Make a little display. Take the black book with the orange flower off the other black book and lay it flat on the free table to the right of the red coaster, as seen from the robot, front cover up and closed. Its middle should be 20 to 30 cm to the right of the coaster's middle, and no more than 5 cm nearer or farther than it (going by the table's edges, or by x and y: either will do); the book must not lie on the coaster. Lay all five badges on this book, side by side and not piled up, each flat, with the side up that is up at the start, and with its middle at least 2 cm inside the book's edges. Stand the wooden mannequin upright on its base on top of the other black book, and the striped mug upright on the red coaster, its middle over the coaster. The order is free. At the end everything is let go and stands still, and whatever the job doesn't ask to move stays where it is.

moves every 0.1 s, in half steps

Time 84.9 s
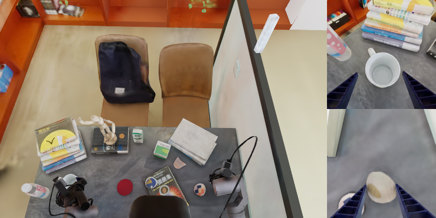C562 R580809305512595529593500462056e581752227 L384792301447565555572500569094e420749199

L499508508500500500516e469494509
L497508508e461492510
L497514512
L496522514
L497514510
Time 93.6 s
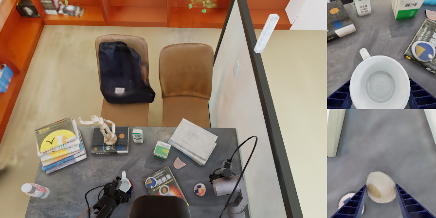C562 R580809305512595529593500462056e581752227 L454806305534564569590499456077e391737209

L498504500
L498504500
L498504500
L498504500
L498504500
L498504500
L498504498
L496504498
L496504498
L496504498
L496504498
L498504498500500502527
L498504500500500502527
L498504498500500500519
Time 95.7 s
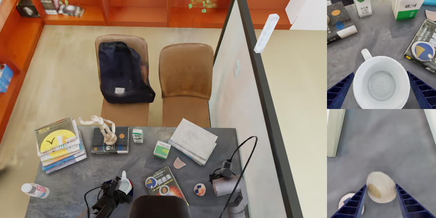C562 R580809305512595529593500462056e581752227 L454804304534564569590500456103e390736209

L504466502
L502468500
L502474500
L502474500
L502470500
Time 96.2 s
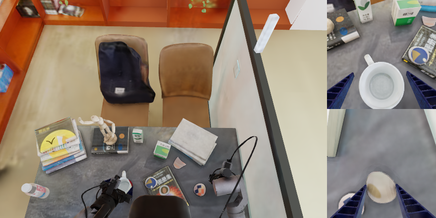C562 R580809305512595529593500462056e581752227 L454797304534564569590500456103e388734210

L502468500
L502468500
L502468500
L502474500
L502486500
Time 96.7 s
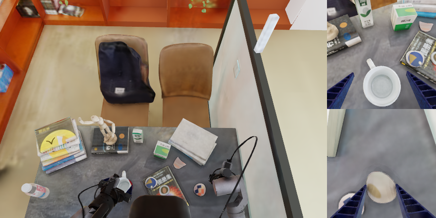C562 R580809305512595529593500462056e581752227 L454790304534564569590500456103e386732211

L502494500
hold
hold
L496498504500498502500e500502504
L478498516498496504500e499502510
L458496532497494508500e496504518
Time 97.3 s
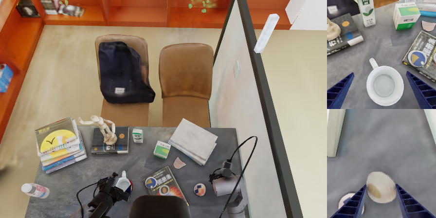C562 R580809305512595529593500462056e581752227 L451790306531566568591501458103e385732212

L434492547495488511500e493504525
L422486554493486511500e492506531
L415474557493486511500e492504533
L412464552493484511500e492502537
L416452547491486509500e490500539
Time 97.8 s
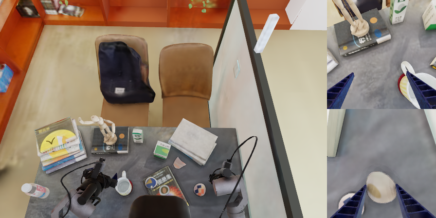C562 R580809305512595529593500462056e581752227 L431785318516575565595506469103e384733220

L425444540491488505500e491500541
L436436533492492503500e492498539
L449434520492496499500e492496537
L460432516494498497500e494496532
L471438509494500497500e495496530
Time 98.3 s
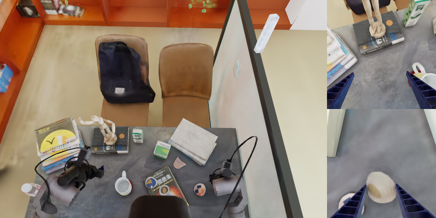C562 R580809305512595529593500462056e581752227 L418769322514580558596504473103e382732229

L481446504496502498500e495496524
L488458501498502498500e496496514
L492474499e499498506
L496488502e500500500
hold
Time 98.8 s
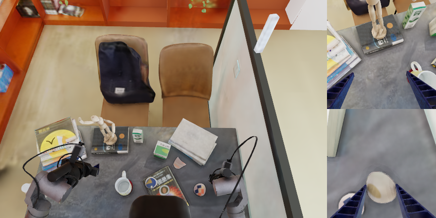C562 R580809305512595529593500462056e581752227 L415762322515581557596502472103e381732232

hold
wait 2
R485502504500494502490e498502504
R444512518502478502490e487508513
R385520535504458504490e471516527
R336522544505442507490e456522537
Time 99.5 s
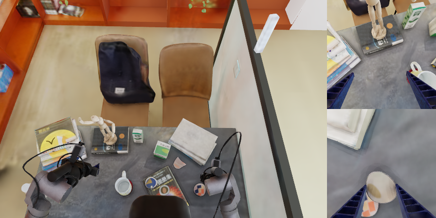C562 R564811310504595532599502483056e577754230 L415762322515581557596502472103e381732232

R304514544511432505490e447522542
R287504534514426504490e445518544
R290492521516426502490e445514544
R314484511518434502490e450510537
R351484499516448502490e461506528
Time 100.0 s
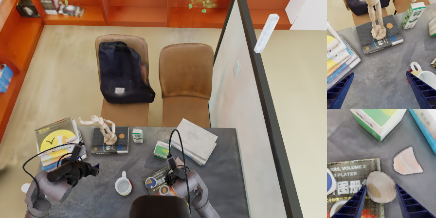C562 R514811316479590539590502544056e564758240 L415762322515581557596502472103e381732232

R410488496510468501490e476502517
R464494498504488500490e489502507
R494498501
hold
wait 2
R498506500
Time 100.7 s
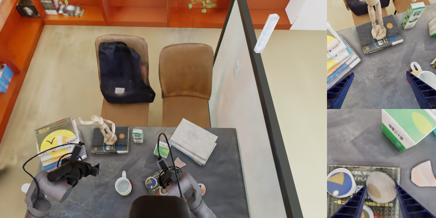C562 R507809316475588540585500553056e562758242 L415762322515581557596502472103e381732232

R498512500
R500516498
R500514500e519494514
R500514500e522492517
R502512500
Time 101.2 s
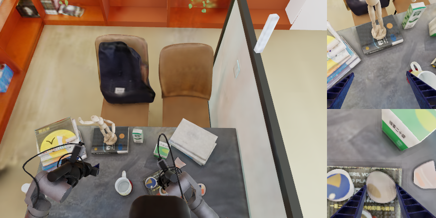C562 R506813316475588540585500553056e565757243 L415762322515581557596502472103e381732232

R500510498
R502504498
Re507496507
Re507496507
hold
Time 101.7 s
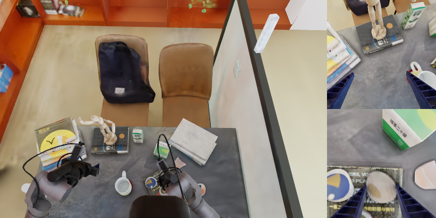C562 R506813316475588540585500553056e565757244 L415762322515581557596502472103e381732232

hold
hold
R500502498500500498517
R500502500500500498517
R500500500500500500512
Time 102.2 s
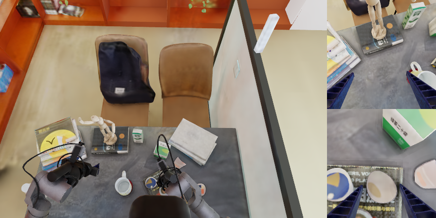C562 R506814316475588540585500553071e565757244 L415762322515581557596502472103e381732232

hold
hold
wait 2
R500468502
R500436502
R498452504
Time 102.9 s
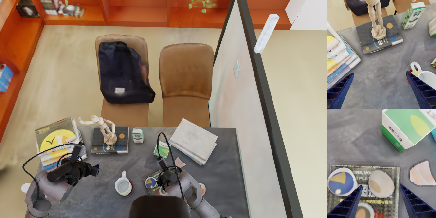C562 R506807316475588540585500553072e566756246 L415762322515581557596502472103e381732232

R498484502
hold
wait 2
R511508505498498500500e508496505
R543522525496492498500e527488511
R583532554498490496500e548480520
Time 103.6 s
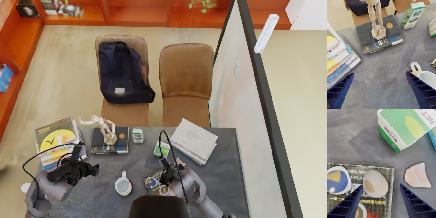C562 R512808319474589537582500557072e569755247 L415762322515581557596502472103e381732232

R605528570500494498500e558472521
R603514570502498500500e552472520
R573504552e535480514
R532500524e513492506
R505500507
